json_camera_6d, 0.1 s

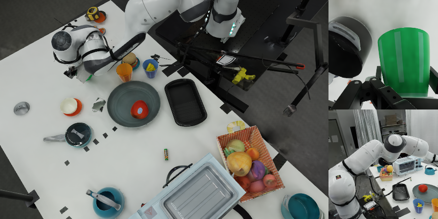R -394 -191 1198, -14 12 98, -57 80 -18, 66. Camera 1081, 0 -46 -89
{"arm": {"position": [-0.394, -0.191, 1.198], "rotation": [0.810, 0.584, 0.045, -0.569, 0.803, -0.178], "gripper": 0.066}}

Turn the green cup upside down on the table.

{"arm": {"position": [-0.397, -0.178, 1.218], "rotation": [0.817, 0.575, 0.046, -0.565, 0.813, -0.141], "gripper": 0.066}}
